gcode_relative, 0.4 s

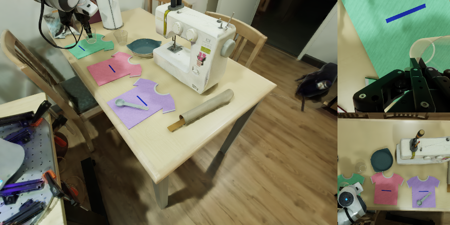R 436 633 78, 2 31 -95, 9 95 31, 4. Camera 351 -428 552, 32 53 -78, 86 -50 1

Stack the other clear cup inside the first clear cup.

G91 G1 X54.1 Y-28.8 Z44.5 A-0.9 B0.2 C-0.4 S0.0
